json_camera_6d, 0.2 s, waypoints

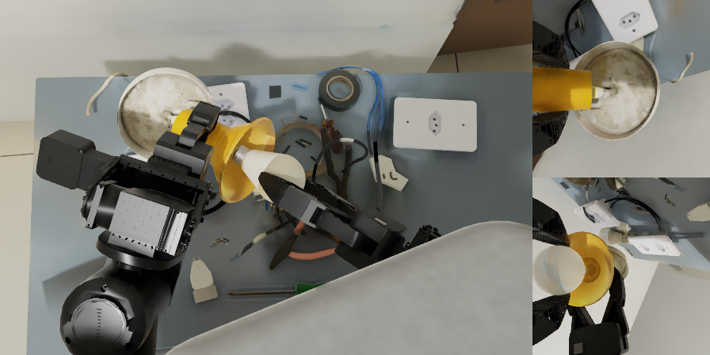R 12 1 751, -78 -50 39, -43 -3 -90, 59. L -78 -53 799, 13 -37 92, 29 -87 -39, 51. Camera 908, 0 -26 -96
{"right": {"position": [0.012, 0.001, 0.751], "rotation": [-0.461, 0.867, 0.189, -0.432, -0.033, -0.901], "gripper": 0.059}, "left": {"position": [-0.078, -0.053, 0.799], "rotation": [-0.947, -0.322, 0.006, 0.294, -0.873, -0.390], "gripper": 0.051}}

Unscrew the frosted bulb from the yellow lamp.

{"right": {"position": [0.041, 0.024, 0.734], "rotation": [-0.455, 0.871, 0.184, -0.430, -0.034, -0.902], "gripper": 0.017}, "left": {"position": [-0.078, -0.053, 0.799], "rotation": [-0.947, -0.322, 0.006, 0.294, -0.872, -0.390], "gripper": 0.010}}
